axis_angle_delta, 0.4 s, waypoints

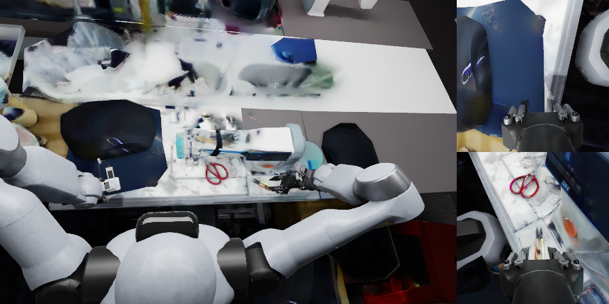R 325 -417 60, 22 41 -88, 88 -47 0, 41. L 316 264 51, 27 5 -96, -94 -21 -27, 42. Camera 0 -11 1137, 40 -19 -90, -8 -98 18

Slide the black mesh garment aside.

right position: -0.4 0.2 1.1; rotation: 0.79 0.56 0.25 0.4; gripper: 4.3
left position: 0.0 0.1 2.2; rotation: 0.99 0.07 -0.10 0.4; gripper: 4.3
